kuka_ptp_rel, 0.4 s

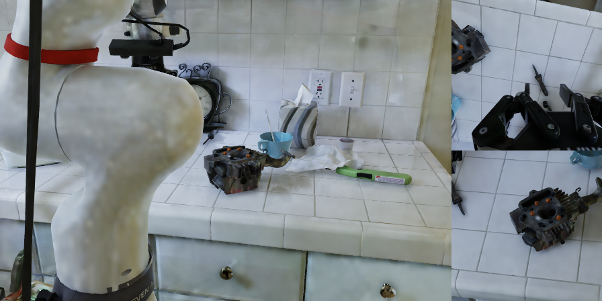R joints 3 4 20 -125 -3 132 7, 517 208 184, 6 2 -100, -29 96 0, 55. Camera -369 -282 429, 89 30 -34, 32 -95 0

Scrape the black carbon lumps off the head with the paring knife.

PTP_REL {A1 0.87, A2 8.23, A3 0.02, A4 5.52, A5 -3.65, A6 0.84, A7 -4.63}
GRIP(50.7)
